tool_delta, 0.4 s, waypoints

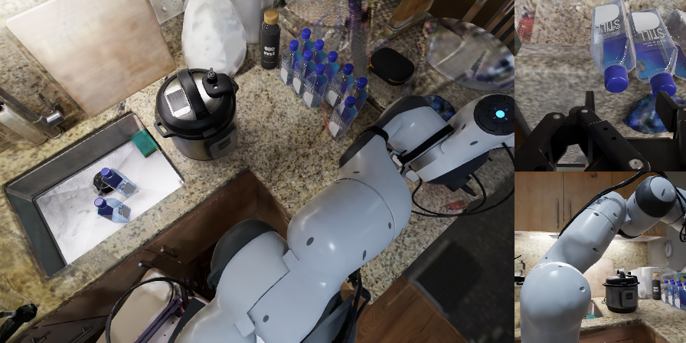R 503 678 358, 37 88 30, -65 2 76, 60. Camera 1068, 0 92 39, 100 0 0

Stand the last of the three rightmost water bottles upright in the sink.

R499500503499500500501
